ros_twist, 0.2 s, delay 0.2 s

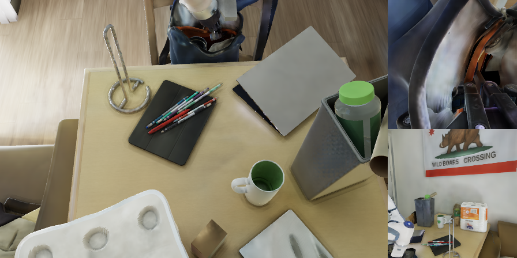R 384 85 -6, -22 34 -91, 97 16 -18, 7. Camera 1281 112 974, -45 -6 -89, -14 99 0

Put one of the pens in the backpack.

twist: {linear: {x: 0.003, y: 0.002, z: -0.048}, angular: {x: 0.00, y: 0.00, z: 0.00}}
gripper: {position: 0.000}
